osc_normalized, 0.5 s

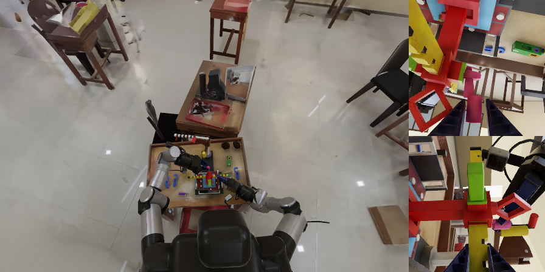R 430 -58 147, 49 87 0, 1 -1 100, 20. L 479 1 180, -9 -73 -68, 98 6 -20, 24. Camera 51 19 1338, 50 -1 -87, -4 -100 -2

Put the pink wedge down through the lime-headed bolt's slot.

[0.001, 0.000, 0.000, 0.001, 0.001, -0.001, 1.00, 0.021, 0.070, 0.111, 0.000, 0.004, -0.005, 0.55]
